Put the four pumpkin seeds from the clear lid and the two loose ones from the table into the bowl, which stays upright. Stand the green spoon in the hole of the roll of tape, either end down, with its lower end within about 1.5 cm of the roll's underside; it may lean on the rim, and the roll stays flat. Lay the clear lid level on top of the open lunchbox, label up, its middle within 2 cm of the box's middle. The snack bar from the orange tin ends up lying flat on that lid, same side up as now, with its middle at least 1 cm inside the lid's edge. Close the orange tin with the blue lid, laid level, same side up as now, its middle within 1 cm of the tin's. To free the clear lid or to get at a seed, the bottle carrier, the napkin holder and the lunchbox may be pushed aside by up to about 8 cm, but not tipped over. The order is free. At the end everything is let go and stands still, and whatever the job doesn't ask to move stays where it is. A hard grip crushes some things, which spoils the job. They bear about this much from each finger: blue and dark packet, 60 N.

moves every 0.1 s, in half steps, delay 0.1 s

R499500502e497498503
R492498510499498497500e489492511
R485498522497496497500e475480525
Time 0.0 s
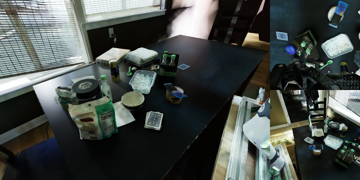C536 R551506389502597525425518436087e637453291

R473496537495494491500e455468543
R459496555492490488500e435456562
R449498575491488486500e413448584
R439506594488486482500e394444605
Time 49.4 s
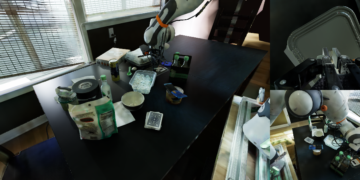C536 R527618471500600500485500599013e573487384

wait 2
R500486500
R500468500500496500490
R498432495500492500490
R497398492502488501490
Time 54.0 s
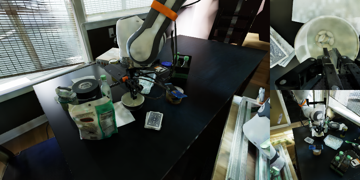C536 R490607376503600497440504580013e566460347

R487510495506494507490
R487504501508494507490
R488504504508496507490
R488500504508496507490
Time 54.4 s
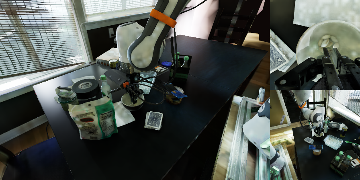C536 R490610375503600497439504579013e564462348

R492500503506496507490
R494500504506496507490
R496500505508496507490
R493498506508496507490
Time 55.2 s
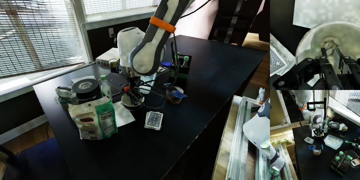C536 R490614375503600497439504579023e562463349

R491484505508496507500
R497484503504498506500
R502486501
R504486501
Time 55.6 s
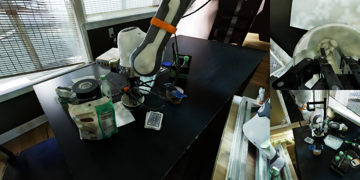C536 R489613375501600499438501578023e563463348

R504488501
R504492501
R502496501
hold
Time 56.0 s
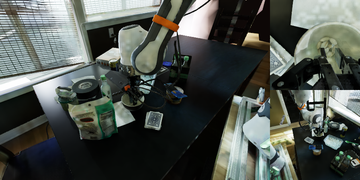C536 R489611375500600500438500578023e564462348

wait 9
R499504497
hold
hold
R499466497
R498428499
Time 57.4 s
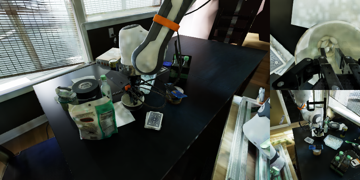C536 R490612375500600500438500578023e565461347

R499392502500500500507
R499366502502500501507
R503354499500500500505
R507354494
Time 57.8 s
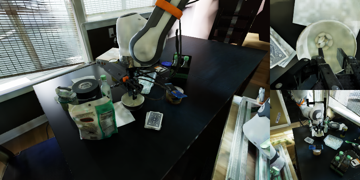C536 R488598376500600501438500579030e571456344

R509394493
R507436492
R507472492
R507494492
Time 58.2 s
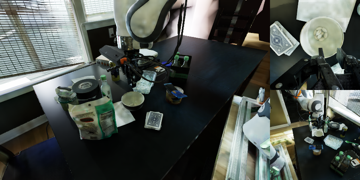C536 R489585376501600502439499579030e578451339

R507498492
R506498491
R503496493
R502494494
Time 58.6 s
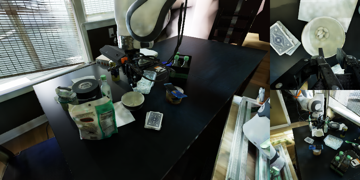C536 R489585376501600500438500579030e578451339

R503494497
R503494499
R503494499
R503496499
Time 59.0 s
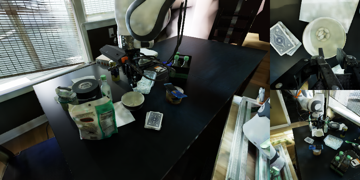C536 R489585375500600500438501578030e578450338

hold
hold
hold
hold
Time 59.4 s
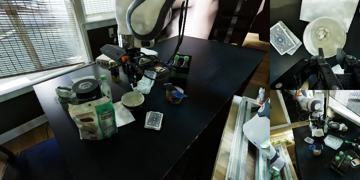C536 R490584375500600500438500578030e579451339

hold
R496502522500506500500e494504509
R496508582499524502500e484516535
R501516672499548502500e473534573
R520530772499576502500e464560619
R515534729497562501500e462558608
R543554775496574499500e464580636
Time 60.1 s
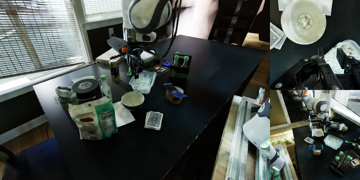C536 R495583403498600500461499592030e579454347

R581570803496586499500e476598654
R561560734497570497500e480584623
R602570759499576497500e496598636
R631574751500578496500e510606633
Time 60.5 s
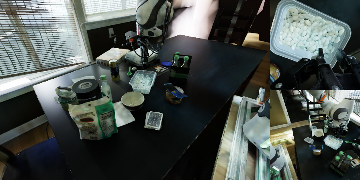C536 R510590440498600499496501600030e579462364

R597560686500560496500e506586599
R605558670500554496500e514584591
R574550624500540496500e507570569
R539536582501528496500e499554547
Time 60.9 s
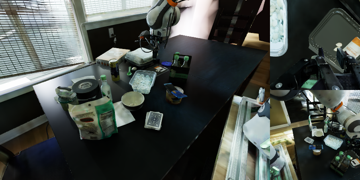C536 R529596466498600499525501597030e582471376

R511526547501516496500
R492518525501508496500
R488514515501506496500
R489514513501504496500
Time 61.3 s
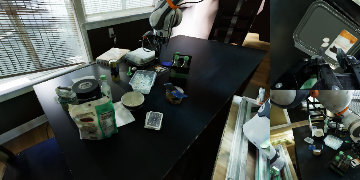C536 R531598471498600499530501595030e583474380

R491514512502504494500
R494516510500504494500
R500512511
R503508510
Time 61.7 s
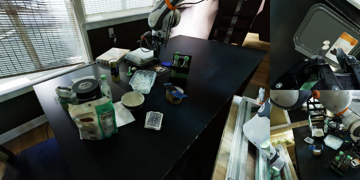C536 R530599471499600499532501595030e582476381

R505502509
R505498504
R504496500
R501496496
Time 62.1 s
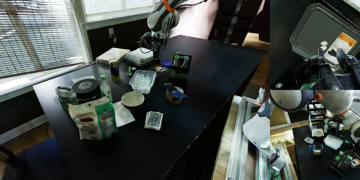C536 R530600473501600500532500595030e581477382

R501498496
R501498496
R501498496
R501498496
R501498496
R501498496
R501498496
R501528496
R501552498
R501570498
R499568504
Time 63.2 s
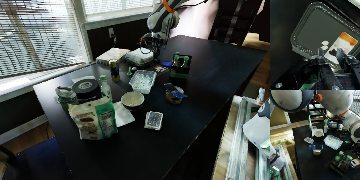C536 R531603472501600498532501595030e581479382

R496564509
R496554511
R492546514505500504500
R492538516505500504500
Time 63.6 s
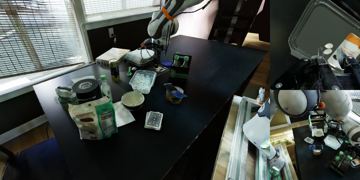C536 R532611471502600498532502595030e580482384

R492530516
R492526516
R492524516
R492522516
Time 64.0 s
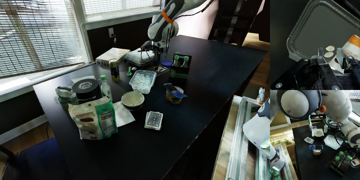C536 R532614471501600498532501595030e580484385

R492522516
R492522516
R492522516
R492522516
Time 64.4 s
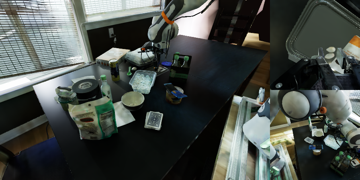C536 R532616471501600498532501595030e579484385

R492522514
R492518516
R492516516
R492512516
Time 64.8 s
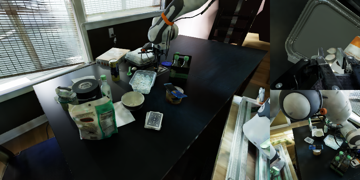C536 R532617470501600498532502595030e579485386

R492512516
R492512516
R493510512
R494508509
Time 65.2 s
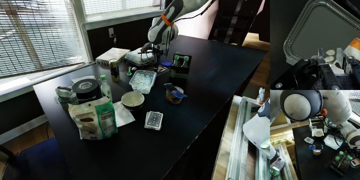C536 R531618472500600499532500595030e579486386

R498504506
hold
hold
hold
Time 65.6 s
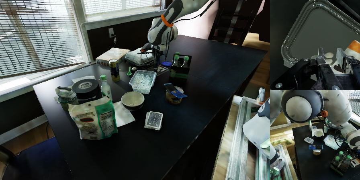C536 R530618473500600500532500595030e579487387

hold
R501502498
hold
R501502498500500500470
R501502498500500500470
R501502498500500500472
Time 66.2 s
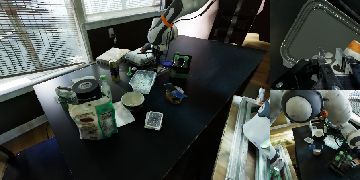C536 R530618473500600500532500595018e579487387

R500504496498500499482
R500504496498500499483
R500504496498500499483
R500502496498500499483
R500502496
R500502496
R500502496
R500502496
R500502496
R500502496
R500502496
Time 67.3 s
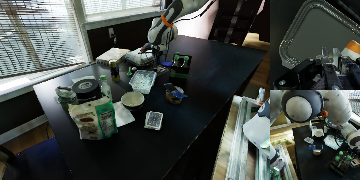C536 R530618473500600500532500595016e579487387

R501502496
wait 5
R501484498500496500490
R501466498500494500490
R498432495500488500490
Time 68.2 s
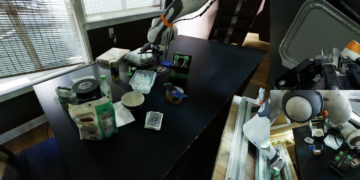C536 R530618472501600499531501595016e579486386

R497396490502482501490
R486362469502474501490
R478342446503470503490
R486370447503476503490
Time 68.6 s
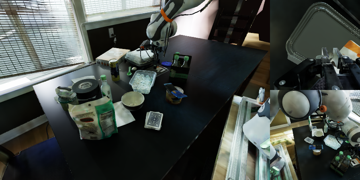C536 R526605469500600499522501597016e580480382

R488402431504478501490
R491432419504480501490
R485448408503478499490
R490458427504482501490
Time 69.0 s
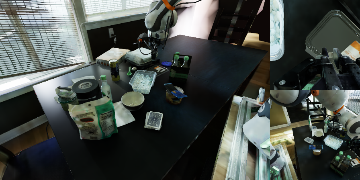C536 R523598460501600497516503599016e581472377

R485462430506482502490
R483466429507480503490
R478470418507478503490
R484470436509482504490
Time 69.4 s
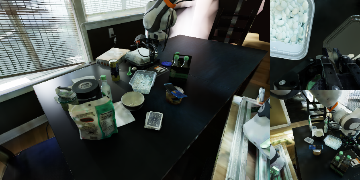C536 R519598449502600496508504600016e580468373

R481470433509482504490
R480470430509482506490
R476470420509480506490
R484470438509484506490
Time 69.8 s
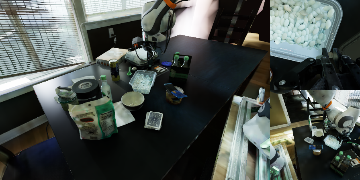C536 R513598436502600496500504600016e579465368

R483470435509484504490
R481470433509482504490
R474472423509482504490
R481472439507486505490
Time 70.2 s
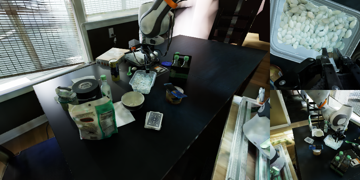C536 R509598425502600496491504600016e578462364

R480472436509486506490
R479472434509486506490
R474474425509484506490
R480474441509488506490
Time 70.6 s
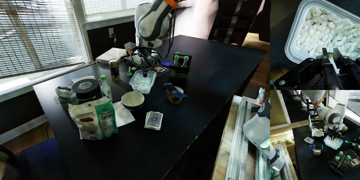C536 R504598415502600496484504599016e577460361

R479474438509488506490
R478474436509486506490
R473476427509484506490
R480474443509488506490
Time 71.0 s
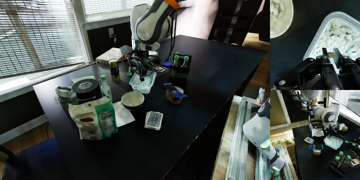C536 R500599405502600496478504597016e576459358

R478476440509488506490
R477476437509486506490
R472478429509484506490
R479478444509488506490
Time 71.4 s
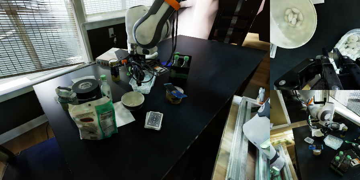C536 R496599395502600496471504596016e575458355

R478484442509488506490
R476492441509486506490
R472498433508484507490
R476498447506488507490
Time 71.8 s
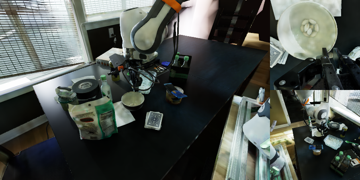C536 R492600384503600498464503593016e573458353

R479512460506488507490
R482522474506490507490
R484530481505490509490
R482530485503492508490
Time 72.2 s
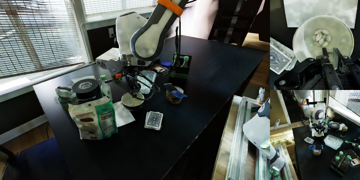C536 R490604377503600498459503591016e570459352

R486518492503494508490
R488512502504496506490
R491508507506496507490
R491506512506498507490
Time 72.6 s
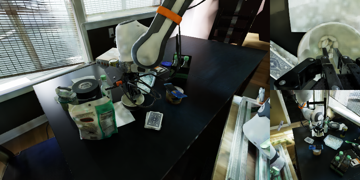C536 R489609374503600498456504590016e568462353

R489504511506498507490
R492504510505498509490
R492504510505500509490
R494504509505500509490
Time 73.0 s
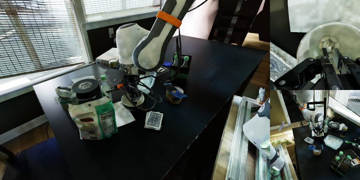C536 R490611374503600498455503589016e567463354

R497502507504500506490
R495496507504500506514
R494490509504500506509
R492488510505500509509
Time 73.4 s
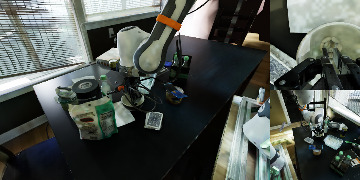C536 R490613374503600498455504589023e566464355

R492486510505500509500
R492486510506500507500
R497488507504500506500
R500488504
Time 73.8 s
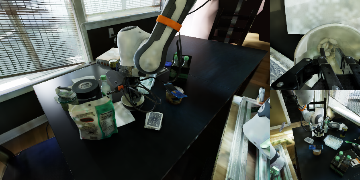C536 R489613375501600499455501590025e566463354

R504488501
R506490502
R504492500
R503494499
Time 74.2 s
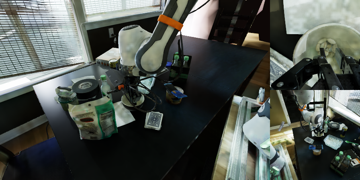C536 R489611375500600500455500590025e567463354

hold
hold
hold
hold
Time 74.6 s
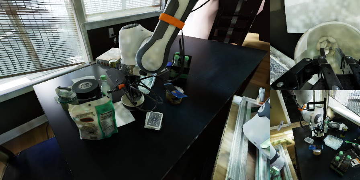C536 R489610375499600500456500590025e569461352

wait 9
R499466502
R499430502
R500394500501500498505
R502368501501498498505
R506356500
R511356500
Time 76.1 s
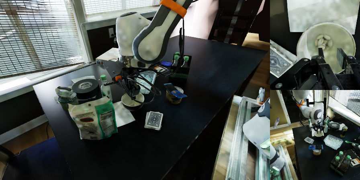C536 R487594375500600501457499590030e574455347

R513398499
R516438498
R515474495496496499500
R515496495494496500500
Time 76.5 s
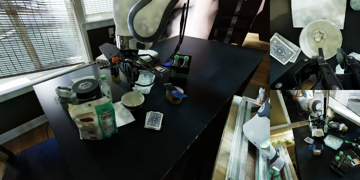C536 R487584376500600503457497590030e579451342

R515500495494496500500
R512500496494496500500
R507496498
R505494498
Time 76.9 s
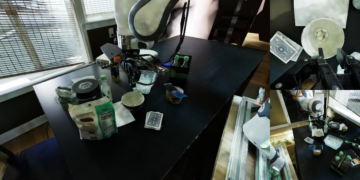C536 R489585376500600500456500590030e580451342

R501494498
R501494498
R501496498
hold
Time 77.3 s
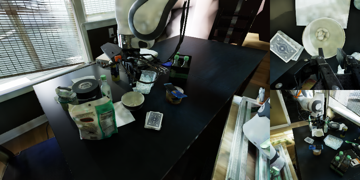C536 R489584375500600500455500589030e580451342

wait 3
R500502528500508500500e496506511
R502506600499526502500e490518543
R514516705497554503500e485540588
R545534817494582504500e484568640
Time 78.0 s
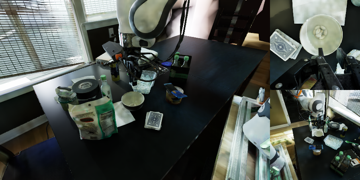C536 R492582390499600500468499595030e581452347

R536540763495566502500e480566628
R577566803493578502500e487590654
R545562698494554500500e485574614
R596572744496568499500e499590629
